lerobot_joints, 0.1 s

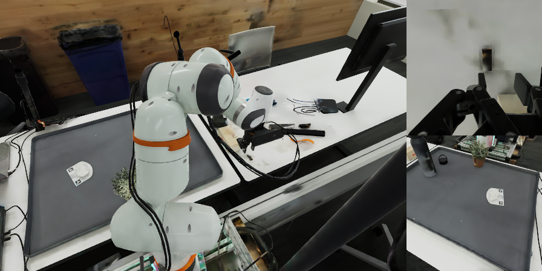R joints -26 27 -31 -122 25 144 -71, 298 -479 53, -2 0 -100, 8 100 0, 41. Camera -209 6 879, 61 -29 -74, -42 -91 1
{"j1.pos": -26.0, "j2.pos": 27.4, "j3.pos": -31.4, "j4.pos": -122.4, "j5.pos": 24.8, "j6.pos": 144.3, "j7.pos": -71.2, "grip.pos": 46}

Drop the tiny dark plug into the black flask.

{"j1.pos": -28.9, "j2.pos": 30.3, "j3.pos": -29.1, "j4.pos": -119.4, "j5.pos": 27.5, "j6.pos": 144.6, "j7.pos": -74.4, "grip.pos": 46}
